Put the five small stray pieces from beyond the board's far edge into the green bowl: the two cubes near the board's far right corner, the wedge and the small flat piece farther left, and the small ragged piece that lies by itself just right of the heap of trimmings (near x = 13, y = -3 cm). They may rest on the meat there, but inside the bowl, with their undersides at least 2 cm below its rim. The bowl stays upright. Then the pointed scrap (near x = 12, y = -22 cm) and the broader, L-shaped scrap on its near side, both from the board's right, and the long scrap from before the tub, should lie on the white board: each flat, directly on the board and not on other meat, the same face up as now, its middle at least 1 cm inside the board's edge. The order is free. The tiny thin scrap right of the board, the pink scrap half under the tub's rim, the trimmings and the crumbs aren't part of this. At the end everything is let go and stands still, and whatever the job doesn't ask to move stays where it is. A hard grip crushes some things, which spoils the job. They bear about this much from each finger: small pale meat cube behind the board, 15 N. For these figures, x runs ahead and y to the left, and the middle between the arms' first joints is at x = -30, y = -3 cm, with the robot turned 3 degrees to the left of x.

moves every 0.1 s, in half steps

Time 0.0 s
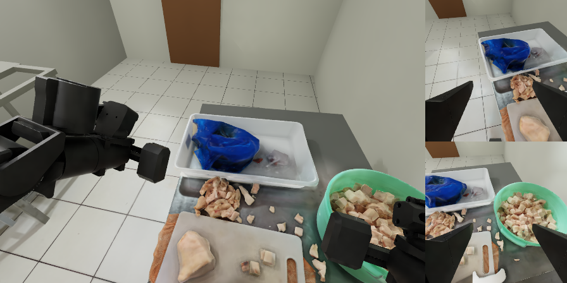C545 R563582282526565571594500466087 L463580325533563570591498458087

R494514506497502501460
R490526513496504502460
R481554524492506505467
R476574532490510505489
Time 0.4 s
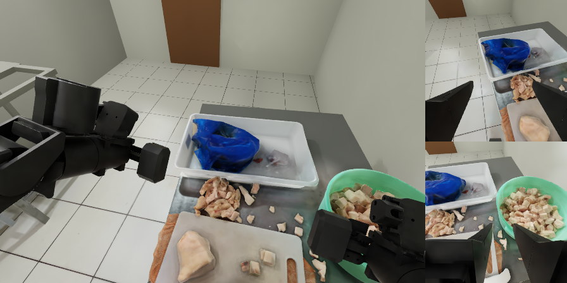C545 R560590285527569567593500463035 L463580325533563570591498458086

R466592540485514505507
R463602545484516504500
R461608549484514504500
R461608549485514505500
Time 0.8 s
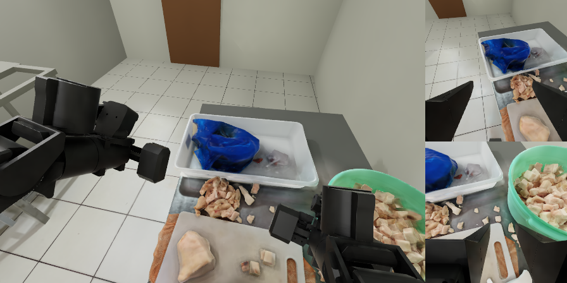C545 R553611294530577556589498454037 L463580325533563570591498458086

R467606550485512509500
R469608551485510512500
R479598546487506513500
R482590541488504512500
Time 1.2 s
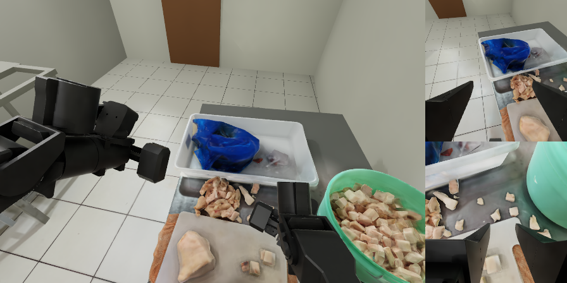C545 R547633302527585545586499449037 L463580325533563570591498458086

R495564532493502507500
R500542523
R504516512
R501504505
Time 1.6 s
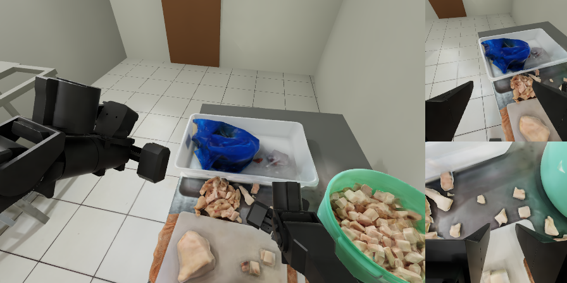C545 R547640306526586543585500448037 L463580325533563570591498458086

hold
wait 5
R504514509496502502500
R506530513492502505500
R510540518492502505500
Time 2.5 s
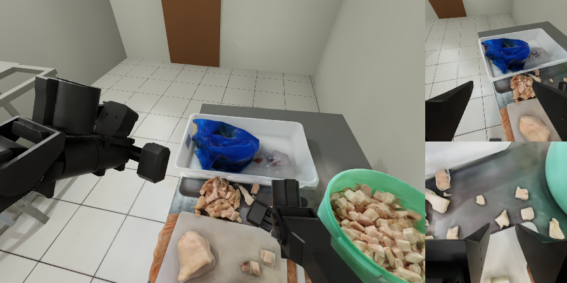C545 R548644308525588540585500448037 L463580325533563570591498458086

R514542520
R511534516
R510524511
R504512505
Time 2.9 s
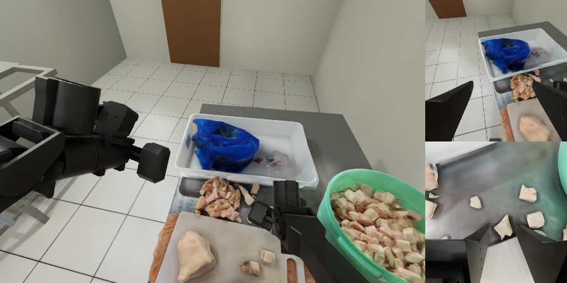C545 R550650310524589539585500447037 L463580325533563570591498458086

R502504501
hold
hold
R500502500500500500495
R500502500500500500495
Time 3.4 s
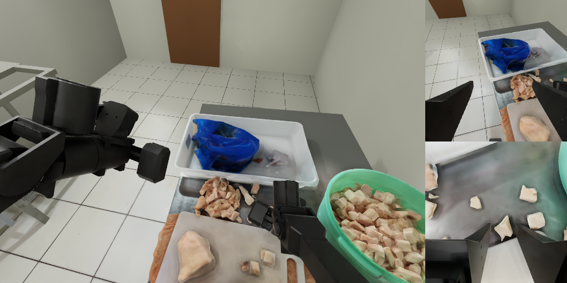C545 R550650311524589539585500447032 L463580325533563570591498458086

R500502500500500500495
R498502499500500500495
R498500499500500500495
R498502499499498502495
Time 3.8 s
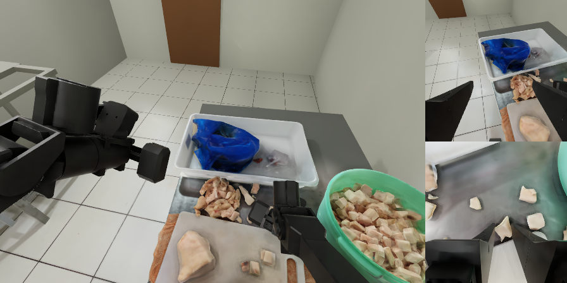C545 R550650311524589540585500447023 L463580325533563570591498458086

R500500500500500500495
R501500498500500500495
R498500499500500500495
R500500500500500500495
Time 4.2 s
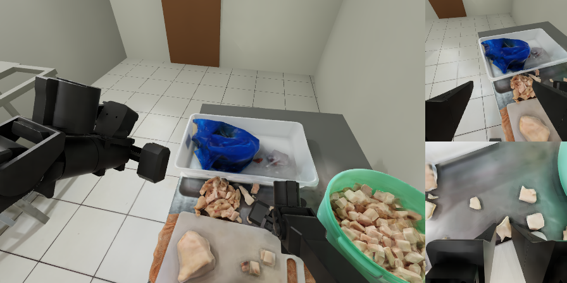C545 R550650311524589540585500447019 L463580325533563570591498458086

R500500500500500500495
R499500502500500500508
hold
hold
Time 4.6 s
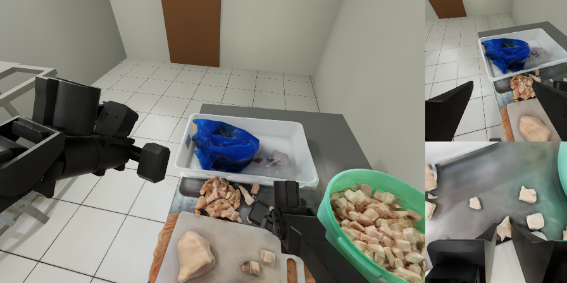C545 R550650311524589539585500447018 L463580325533563570591498458086

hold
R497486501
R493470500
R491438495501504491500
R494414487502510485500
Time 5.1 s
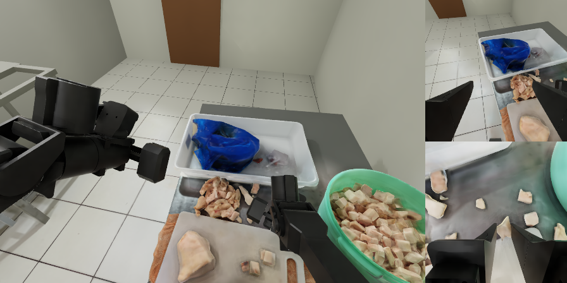C545 R548643310527588539584497446017 L463580325533563570591498458086

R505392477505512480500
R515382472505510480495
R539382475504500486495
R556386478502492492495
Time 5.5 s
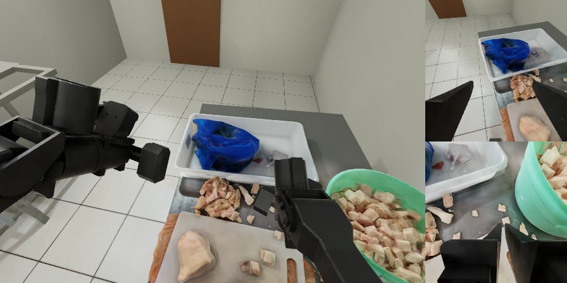C545 R553620305538583540582490443007 L463580325533563570591498458086

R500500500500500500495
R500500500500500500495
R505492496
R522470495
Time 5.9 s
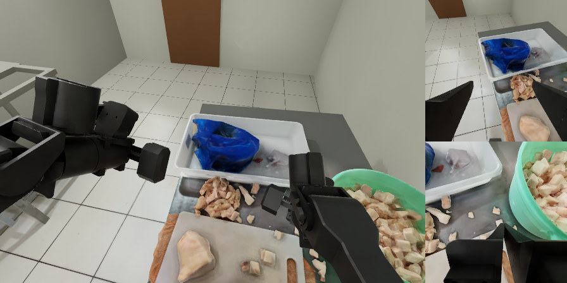C545 R555617305538583540583489445000 L463580325533563570591498458086

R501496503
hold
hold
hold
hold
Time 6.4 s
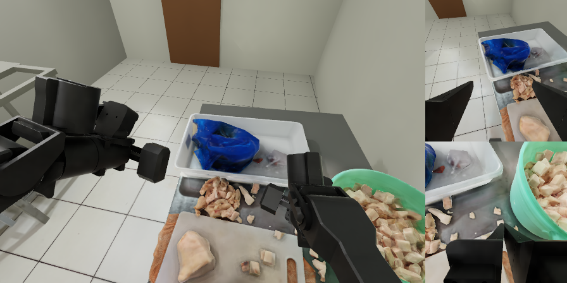C545 R555618305538583540583489445000 L463580325533563570591498458086

R492508498496504507536
R484518495492506514536
R469542490483514527523
R455556489477518538500
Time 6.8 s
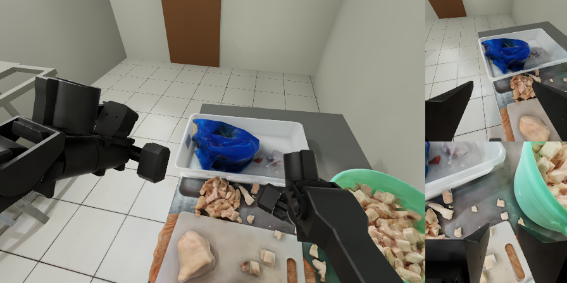C545 R551623304529590531580495440037 L463580325533563570591498458086

R456562487474522538500
R460558489475520534500
R477550495483512520500
R490540501492506509500
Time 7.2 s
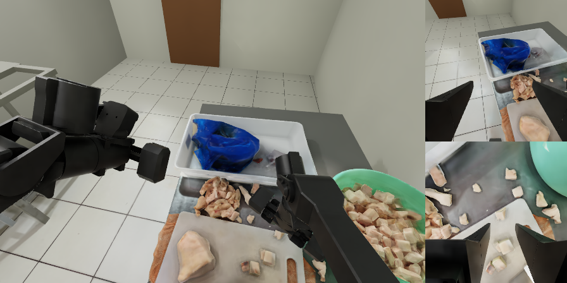C545 R544633302514598515573501431036 L463580325533563570591498458086

R499524502
R502508501
hold
hold
R502518501500504500500
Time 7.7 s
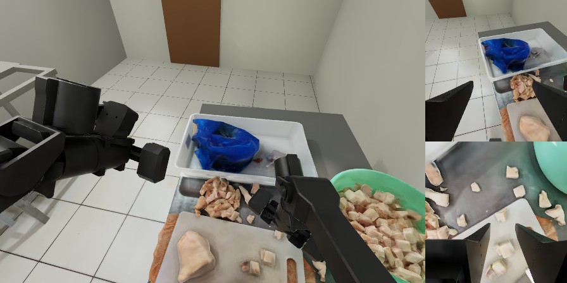C545 R544636302513598514572500431036 L463580325533563570591498458086

R502536504499508502500
R505552508499508502500
R506556509
R504546505
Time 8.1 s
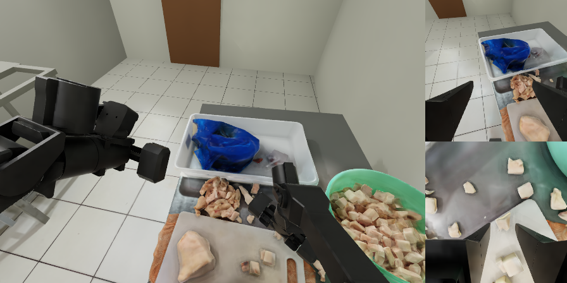C545 R545646303513598513569500428036 L463580325533563570591498458086

R502530504
R503514502
R502506501
hold
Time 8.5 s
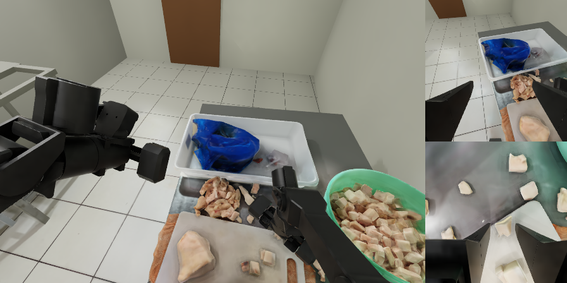C545 R545648304513598513569500428036 L463580325533563570591498458086

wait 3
R500500500500500500495
R501500498500500500495
R498500499500500500495
R498500499500500500495
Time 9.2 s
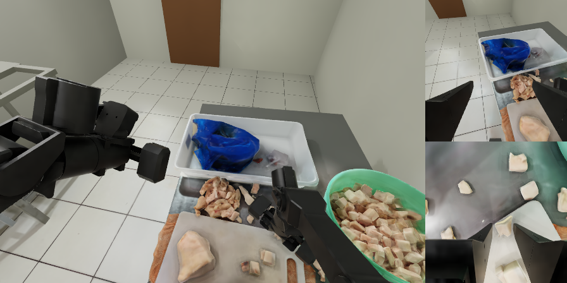C545 R545649304513598513569500428026 L463580325533563570591498458086

R500500500500500500495
R500500500500500500495
R502498501500500500495
R500500500500500500495
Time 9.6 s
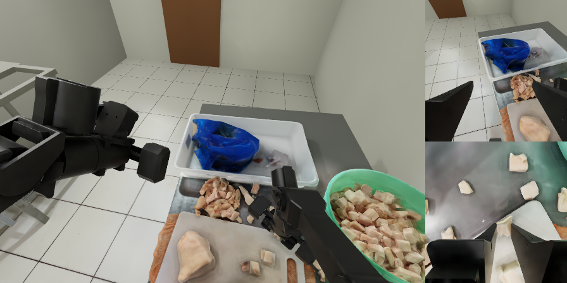C545 R545649304513598513569500428019 L463580325533563570591498458086

R500500500500500500495
R501502498500500500495
R502498501500500500495
R498500499500500500495
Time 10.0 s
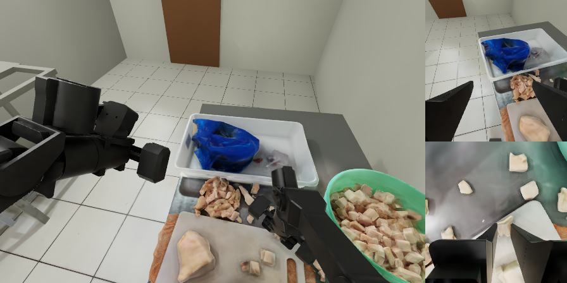C545 R545649304513598513569500428017 L463580325533563570591498458086

R500500500500500500495
R500500500500500500509
hold
hold
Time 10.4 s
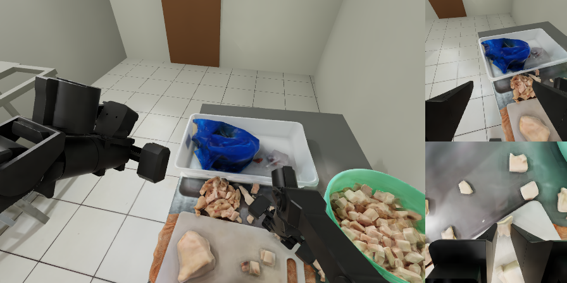C545 R545648304513598513569500428017 L463580325533563570591498458086

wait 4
R498486499
R496470500
R501440498500498493500
R507418497499494486500
